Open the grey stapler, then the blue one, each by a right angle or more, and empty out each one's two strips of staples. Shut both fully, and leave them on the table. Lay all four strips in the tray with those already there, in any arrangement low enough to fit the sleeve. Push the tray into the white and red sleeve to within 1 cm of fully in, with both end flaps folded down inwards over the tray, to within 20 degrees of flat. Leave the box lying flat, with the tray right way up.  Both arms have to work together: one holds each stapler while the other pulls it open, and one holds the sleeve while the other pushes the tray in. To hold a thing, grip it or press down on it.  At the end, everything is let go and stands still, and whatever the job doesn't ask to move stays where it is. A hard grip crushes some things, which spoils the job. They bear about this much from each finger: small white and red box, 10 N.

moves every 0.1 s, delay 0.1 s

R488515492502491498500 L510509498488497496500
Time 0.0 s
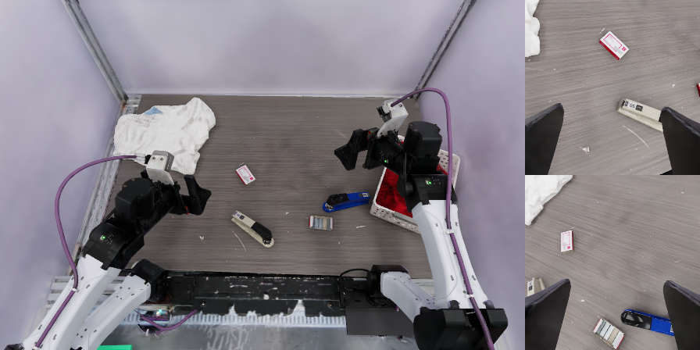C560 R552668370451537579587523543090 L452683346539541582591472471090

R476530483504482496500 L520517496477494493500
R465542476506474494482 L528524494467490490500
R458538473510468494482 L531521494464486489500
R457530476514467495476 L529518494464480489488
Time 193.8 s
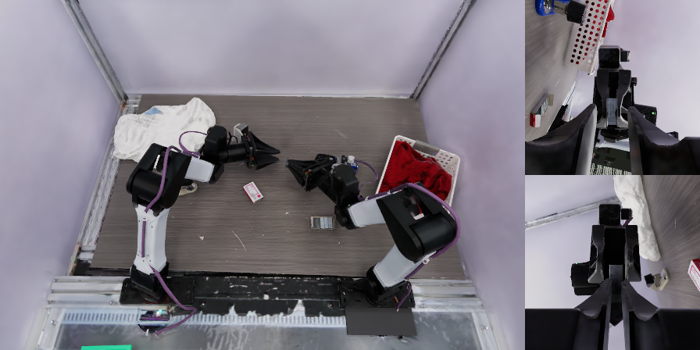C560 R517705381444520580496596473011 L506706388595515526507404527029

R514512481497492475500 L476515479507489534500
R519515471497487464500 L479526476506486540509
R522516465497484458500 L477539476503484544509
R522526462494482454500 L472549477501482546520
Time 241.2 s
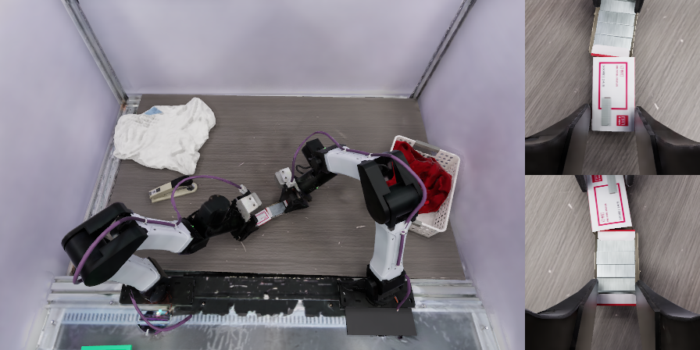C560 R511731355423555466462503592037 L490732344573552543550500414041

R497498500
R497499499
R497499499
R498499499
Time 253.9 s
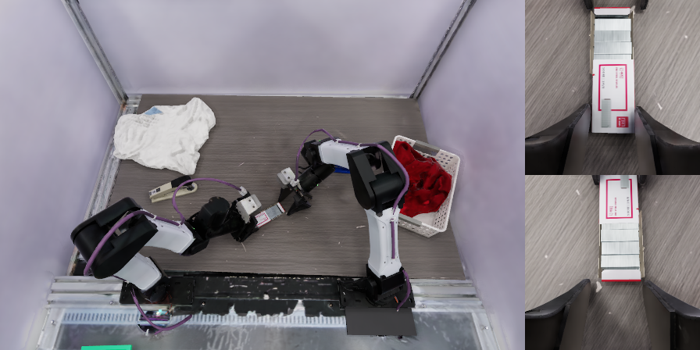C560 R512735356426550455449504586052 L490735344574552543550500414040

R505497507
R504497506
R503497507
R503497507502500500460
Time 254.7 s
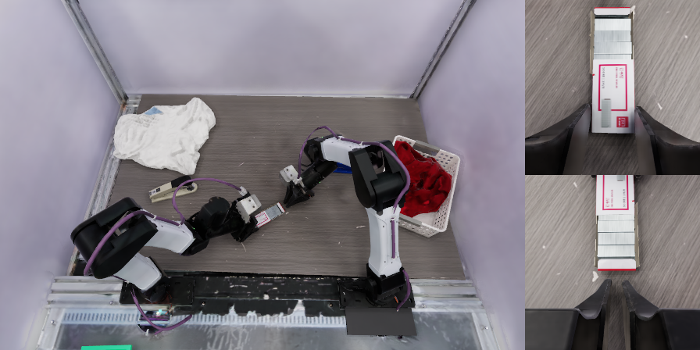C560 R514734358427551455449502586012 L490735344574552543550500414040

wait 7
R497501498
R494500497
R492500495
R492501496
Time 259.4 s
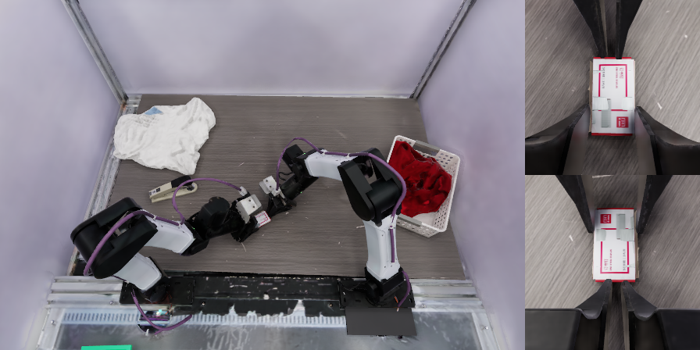C560 R500735349427552455449502586011 L490735344574552543550500414040

R500497500
R500497500
R500497501
R500497501
R500497501
R500497501
R500497501
R500498501
R500498501
R499498501
R499498501
R499499501
R499499502
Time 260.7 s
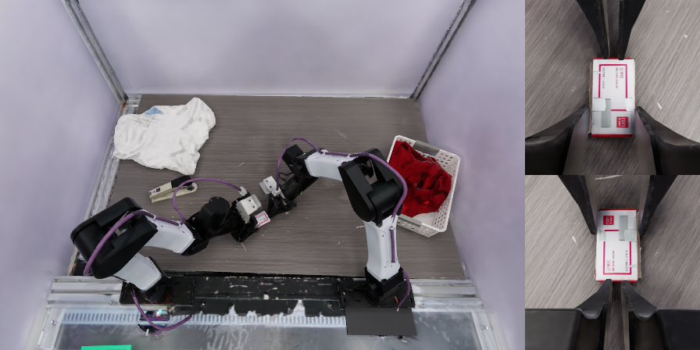C560 R500734349427552455449503586011 L490735344574552543550500414040

R499500502
R499500502
R507497507
R514495512
R517484514
R519478515
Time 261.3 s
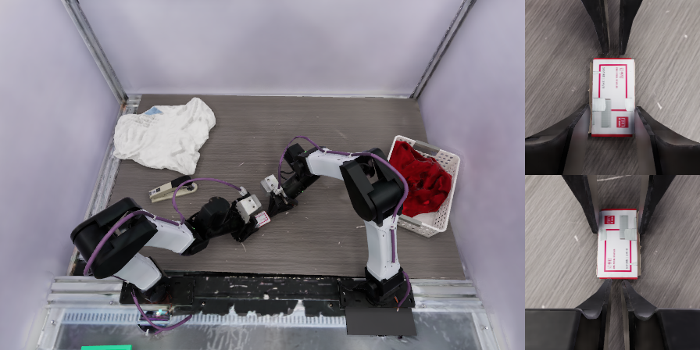C560 R501732350427551455449503586011 L490735344574552543550500414040

R518472509
R517468505
R513475502 L501500500500500500519
R510486500 L500500500500500500519
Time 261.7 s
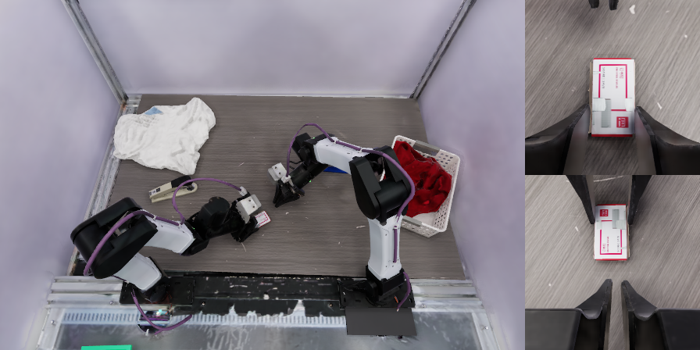C560 R505724354426550456449501586011 L490735344574552543550500414042

R507498498 L501499501500500500515
R506504498 L500498503
R504504500 L500498503
R504504501 L500498503
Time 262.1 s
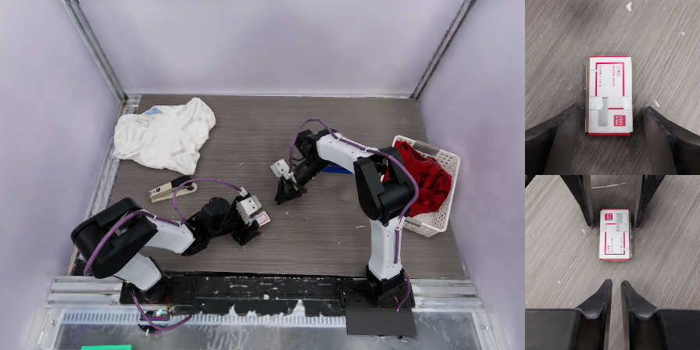C560 R506721354426550455449502586011 L490735343574552542549500413059

R504504502 L500490503
R503504502 L500482503
R503504502 L498475503
R502504502 L500468506
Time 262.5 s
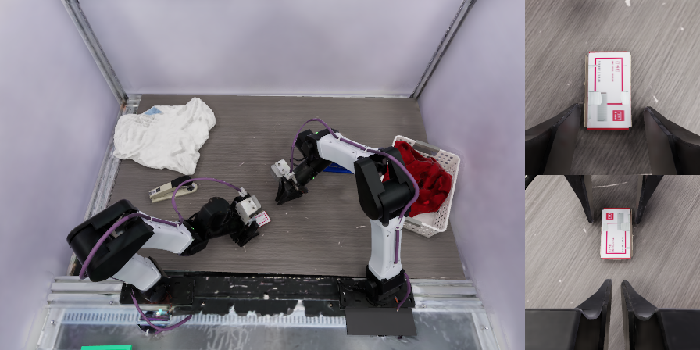C560 R507720354426550455449502586011 L489735342573555541549499413059

R502504502 L502467510503498497500
R501504502 L503469509504499496500
R501503501 L502473507504499497500
R501503500 L501474507504499496500
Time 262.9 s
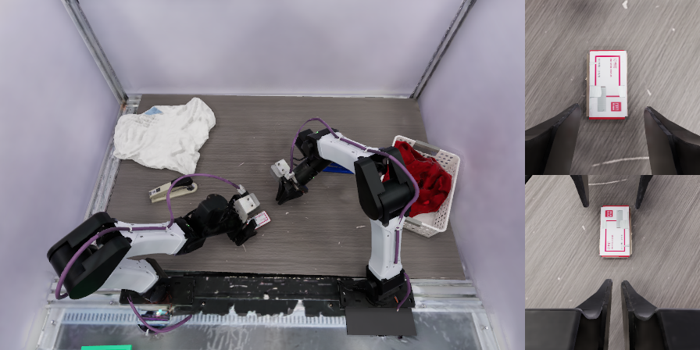C560 R507721354427551455448502586011 L488730341572556540549499413059

R500503500 L503472508504499496500
R500502500 L504471510505499495500
R500502500 L504471510505499495500
R500502499 L504471510506499495500
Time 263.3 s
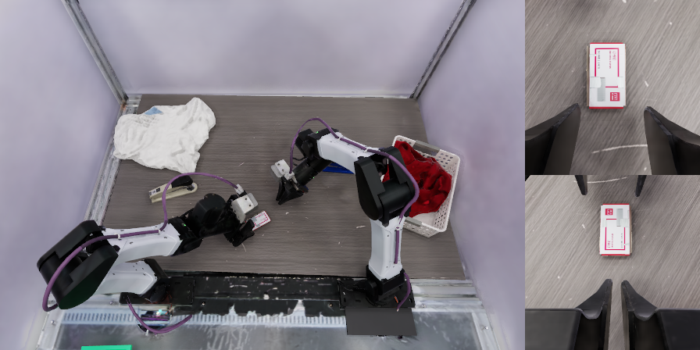C560 R507721354427552455448502586011 L486728340571558540550498413059

R500502499 L505473510506499494500
L507475511506500494500
L508477512506500494500
L509478512506500494500
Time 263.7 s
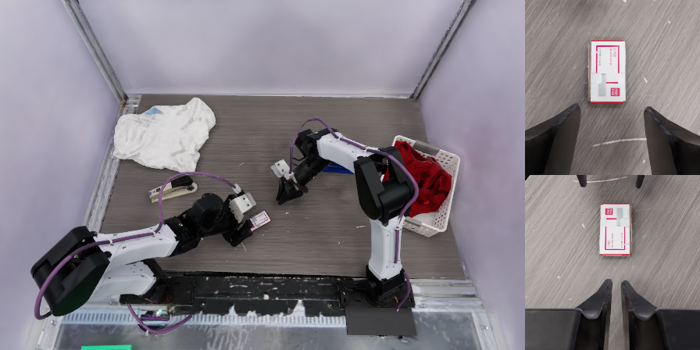C560 R507721354427552455448502586011 L485727339571558540550498414059

L510477512506500494500
L510477512506500494500
L509478511506500494500
L507483508505500495500
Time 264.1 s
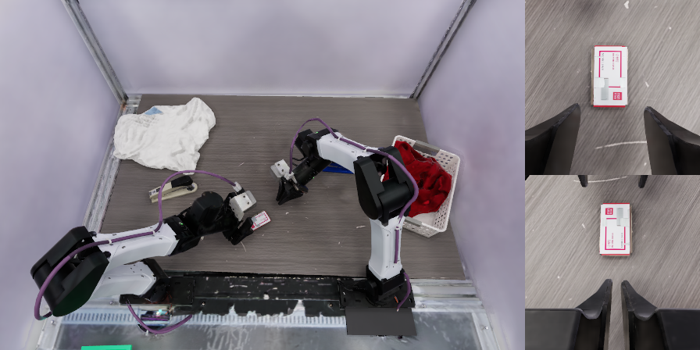C560 R507721354427552455448502586011 L485725341572556541551499414059

L504490504503500497500
L503494503
L503496502
L502497502
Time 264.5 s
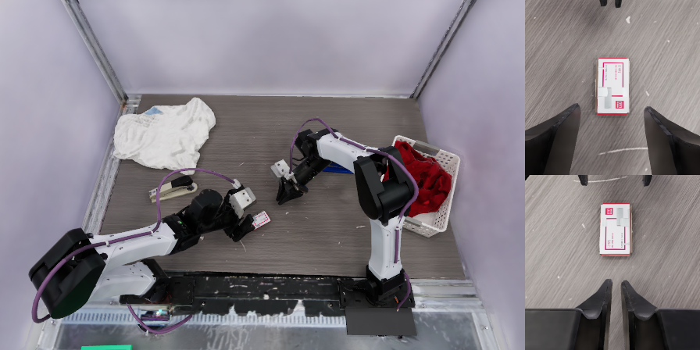C560 R507721354427552455448502586011 L486722342573553542551499414059

hold
hold
hold
hold
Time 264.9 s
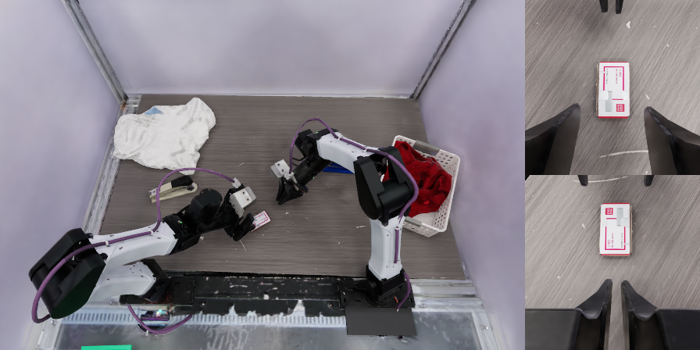C560 R507721354427552455448502586011 L487721342574552543551500414059

hold
hold
hold
hold
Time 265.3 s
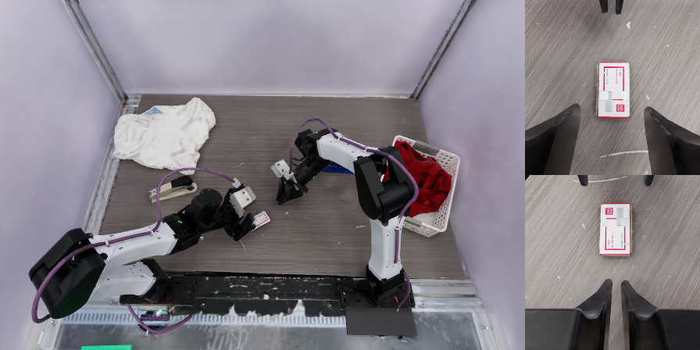C560 R507721354427552455448502586011 L487721342574552543551500414059

hold
hold
hold
hold
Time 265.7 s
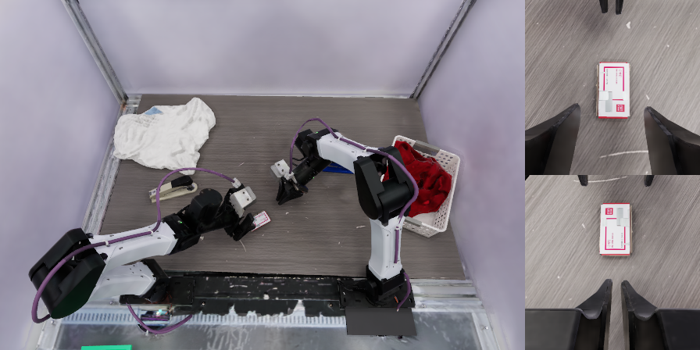C560 R507721354427552455448502586011 L487721342574552543551500414059

hold
hold
hold
hold
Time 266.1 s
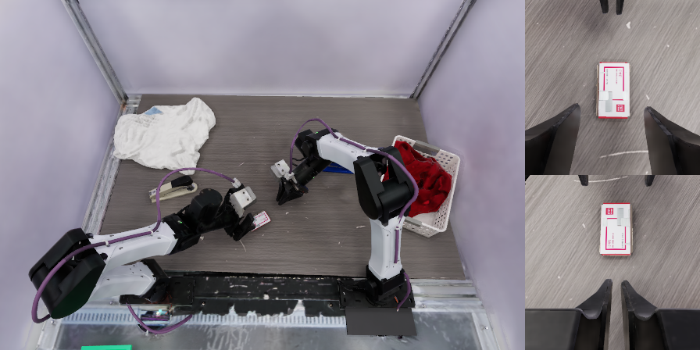C560 R507721354427551455448502586011 L487721342574552543551500414059

done
